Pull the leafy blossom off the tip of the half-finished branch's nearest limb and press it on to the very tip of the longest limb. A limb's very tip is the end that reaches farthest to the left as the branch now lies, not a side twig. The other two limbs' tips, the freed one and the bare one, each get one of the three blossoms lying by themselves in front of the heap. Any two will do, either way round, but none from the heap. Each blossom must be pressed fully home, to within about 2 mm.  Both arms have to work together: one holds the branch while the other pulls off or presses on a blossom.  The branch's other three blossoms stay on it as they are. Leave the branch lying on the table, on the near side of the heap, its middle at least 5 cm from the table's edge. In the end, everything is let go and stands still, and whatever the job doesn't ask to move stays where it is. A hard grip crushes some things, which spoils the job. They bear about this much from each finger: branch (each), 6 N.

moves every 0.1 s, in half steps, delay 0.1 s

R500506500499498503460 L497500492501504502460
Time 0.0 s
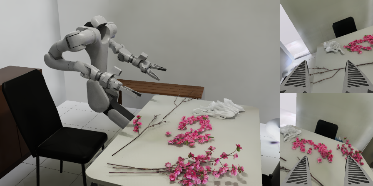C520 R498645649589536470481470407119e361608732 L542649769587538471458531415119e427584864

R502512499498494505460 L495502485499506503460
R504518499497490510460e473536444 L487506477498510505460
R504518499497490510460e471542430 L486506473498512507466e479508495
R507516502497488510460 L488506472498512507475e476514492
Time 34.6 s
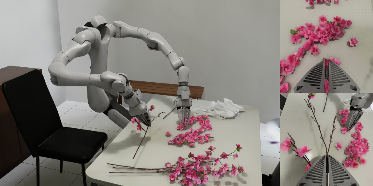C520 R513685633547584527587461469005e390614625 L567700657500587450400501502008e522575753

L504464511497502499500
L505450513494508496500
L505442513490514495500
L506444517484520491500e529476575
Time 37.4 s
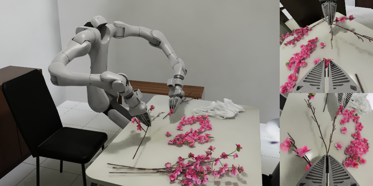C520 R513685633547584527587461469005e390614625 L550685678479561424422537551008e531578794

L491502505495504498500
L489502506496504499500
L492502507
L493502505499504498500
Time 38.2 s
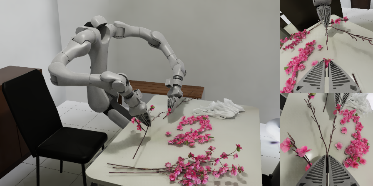C520 R513685633547584527587461469005e390614625 L547686679476559423426541553008e530580795

L491500499
L492498494
L492498494
hold
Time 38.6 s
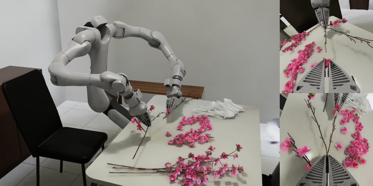C520 R513685633547584527587461469005e390614625 L545685679475558422427541554008e530580795

hold
L503502501
L503502501
hold
hold
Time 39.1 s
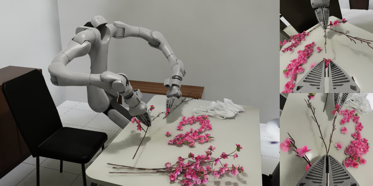C520 R513685633547584527587461469005e390614625 L545685678475558422427541554008e530580795

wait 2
L499500498
L498498494
L495496493
L492494490
L493496492
L495496493
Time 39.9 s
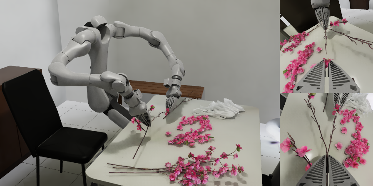C520 R513685633547584527587461469005e390614625 L544685677476558422427541554008e530579795

L495498491501498502500
L495498491
L493496492499494503500
L493494492499492503500
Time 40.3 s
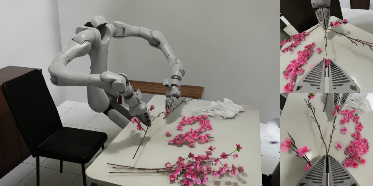C520 R513685633547584527587461469005e390614625 L543684676476558422426541553008e530579795

L494496496499492504500
L495494493499494503500
L495496493
L495496493501498502500
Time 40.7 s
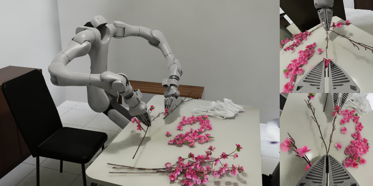C520 R513685633547584527587461469005e390614625 L542684675479558421423540550008e530578797

L495496493
L495496493
L496498495
L497498497
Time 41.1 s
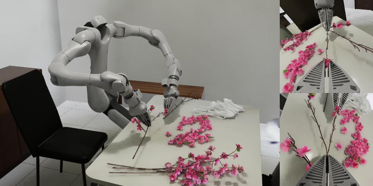C520 R513685633547584527587461469005e390614625 L542684674479558421422539549008e530577797

hold
hold
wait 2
L499498498498500501526
L499498498498500501526
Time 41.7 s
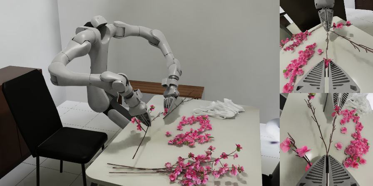C520 R513685633547584527587461469005e390614625 L541683674479558421422539549014e530577797

L499500498500500500515
hold
hold
hold
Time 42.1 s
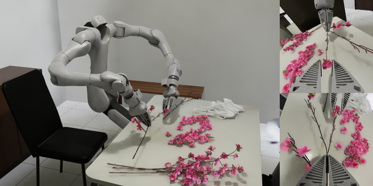C520 R513685633547584527587461469005e390614625 L541683674479558421422539549033e530577797

hold
L503498501
L501496504
L503490514
L508486523
L506490517
L502484512501494502500
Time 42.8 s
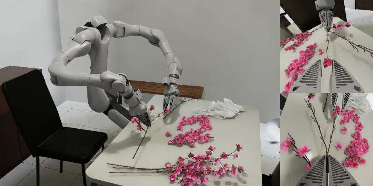C520 R513685633547584527587461469005e390614625 L542681676480558421422539549034e530575799

L500478511502490506500
L504482511503492503500
L504482499503488503500
L500480489506480506500
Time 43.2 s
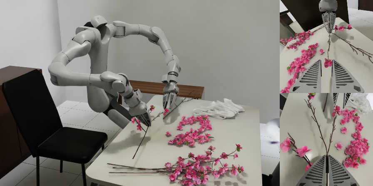C520 R513685633547584527587461469005e390614625 L542678677483558421418537545034e530572803

L498482488506482506500
L497484486506482504500
L498486482506480506500
L493484479506482506500e499490504
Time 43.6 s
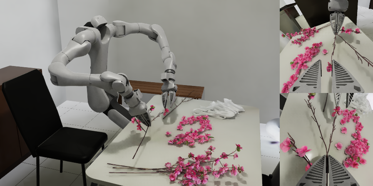C520 R513685633547584527587461469005e390614625 L542674674491561421411531534034e529567805

L495486480503486503500e499496503
L491494486505484507500
L492492484507482508500
L491484476506482506500
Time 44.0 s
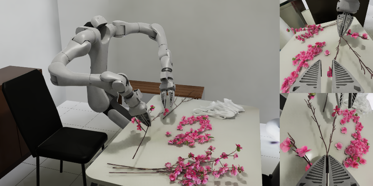C520 R513685633547584527587461469005e390614625 L542672670499563423406526523034e529566805

L493488479504486505500
L491488482504488505500
L493486479506484504500
L491484476506482504500
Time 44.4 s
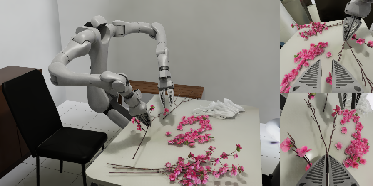C520 R513685633547584527587461469005e390614625 L541669666505566425403521512034e530563801

L489488481506486504500
L491490480506486504500
L492488477506482506500e504506475
L489488474505482507500e504508471
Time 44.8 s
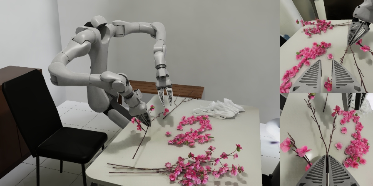C520 R513685633547584527587461469005e390614625 L541666661513569429402517499034e531561796

L485504486505488507500
L491504482506484506500
L496504476507476508500
L489506476506480506500
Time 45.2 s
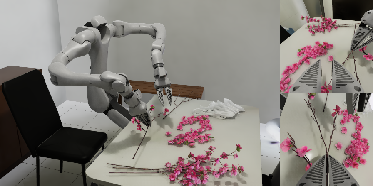C520 R513685633547584527587461469005e390614625 L540665658519572434402512486034e531562790

R499500498 L491516480506482506500
L493522481507480508500
L493526481505480509500e497530456
R499500498502498499500 L493516486504488505500e498526477
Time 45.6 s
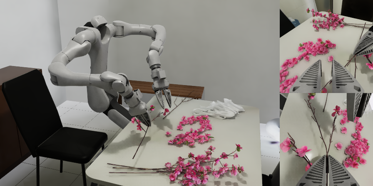C520 R513685633547584527587461469005e390614625 L540667654525576440405509471034e531564781

R496500499 L490524491504488505500
R496500499e495492498 L494528489505484507500
R492504501e493492498 L494528483505482509500
R493504498 L496518482502484506500
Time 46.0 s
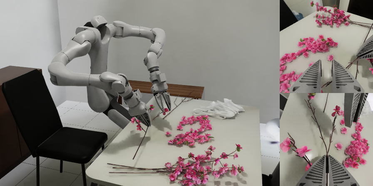C520 R513685633547584528587461469005e390614625 L539672652528580446408506461034e530569775

R491504499502498499500 L496518482502484506500
R489504500501496497500 L496524482505482507500
R485506501 L497526480505480507500e484502448
R487506500 L494520483503484508500e486494456
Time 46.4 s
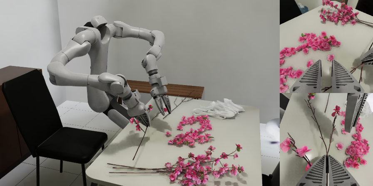C520 R511685633548583529587460470005e388613626 L539677650531583453413504450034e528572767

R489508498502498499500 L500514481502484506500
R487508498 L504516482504482505500
R486506497502496499500 L498522482504482505500
R484508497e493492498 L496520482502484506500e477490453
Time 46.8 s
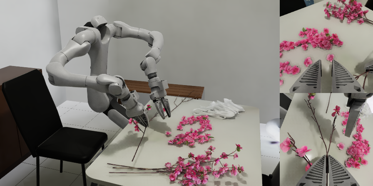C520 R509686632548582530587460471005e387614626 L539681647533585460420502440034e525572759

R488506496e492490496 L495520485502486506500e477480455
R489504500500498500500 L506506481501486502500
R492502501 L502506482501488502500
R494502500 L500512489503488503500
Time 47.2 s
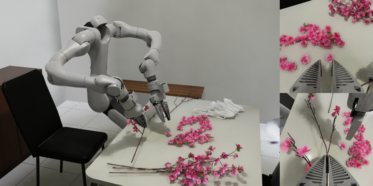C520 R507686632548582531587460473005e386613626 L539685645533587465426501432034e521570751

R494504500502498499500 L499512490501490504500e476482462
R496504499 L496512489501492504500e474474463
R496502499 L507496485500492500500
R496502501 L503498486500492500500
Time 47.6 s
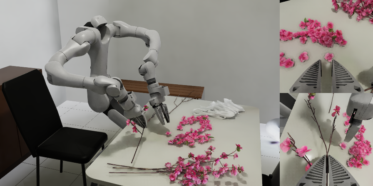C520 R507687632548582532587460473005e385613627 L538688644533589469431500428034e517569745

R496502501 L502506493501492502500
R496502499 L499510492501494502500e478488474
R496502499 L500510494501494502500e475484473
R496502499 L506498487500494500500
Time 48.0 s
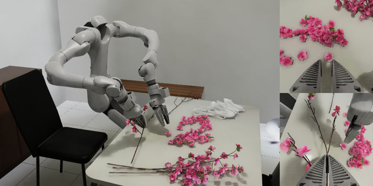C520 R506687632548582532587460473005e385613627 L538690644533590472434500424034e513568741

L504500488500492500500
L502508493501492502500
R496500499 L496508495
R497500499 L496508495501496502500e480496480
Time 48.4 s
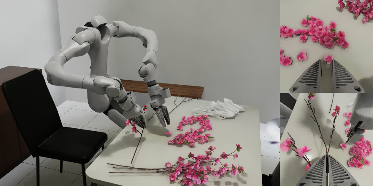C520 R506687632548582532587460473005e385613627 L539690642534590474438500421034e510568737

R498502501 L496510495503494503500e475496477
L504500488500494500500
L500502494
L497504497
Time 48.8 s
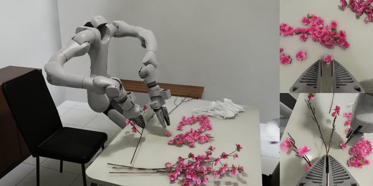C520 R506687632548582532587460473005e385613627 L539691641533591476441501419034e507568734

hold
hold
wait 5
L501508497
L504516494
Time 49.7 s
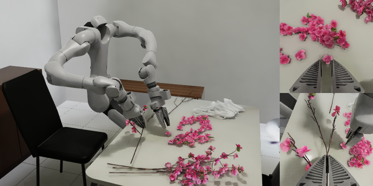C520 R506687632548582532588460473005e385613627 L539692641533591476441500419034e506569734

L509526495
L511528494
L509530495
L507522495
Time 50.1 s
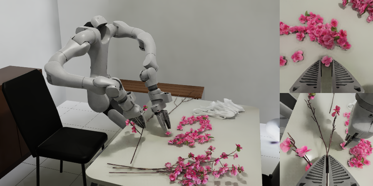C520 R505687632548582532588460473005e385613627 L540696639533591476442500419034e503572731

L508522497
L509526497
L506518498
L502510499
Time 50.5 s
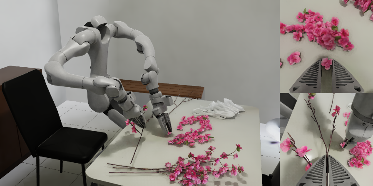C520 R505687632548582532588460473005e385613627 L542701638533591476442500419034e500576729

L504508501
L505508502
L503504501
L503502501502500499495
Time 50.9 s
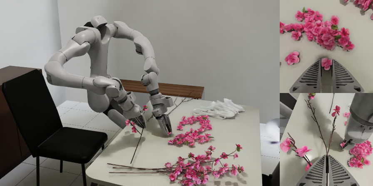C520 R505687632548582532588460473005e385613627 L542702638533591476442500419034e498577728

L503502503502500499495
L501502502502500499495e506506504
L503500501500500500495e508506506
L501508510500500500495
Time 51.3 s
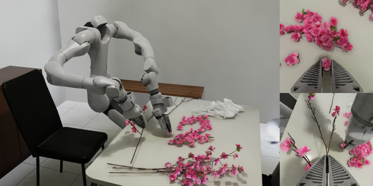C520 R505687632548582532588460473005e385613627 L542702637533591476441500419026e498578728

L506498500499500498495
L508492497499498498495e497500499
L501496497500500500495
L497500499500502500495
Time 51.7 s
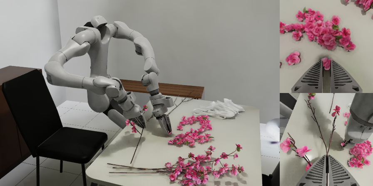C520 R505687632548582532588460473005e385613627 L542702638533591477442500419022e498578728

L498494501500500500508
L498486501
L501476502497500499500
L496472506
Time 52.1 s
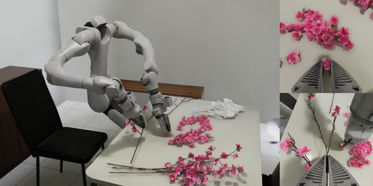C520 R505687632548582532588460473005e385613627 L541701638533591476441500419023e500577729

L499470509497502499500
L502476506
L498476507495502498500
L492474507492502496500
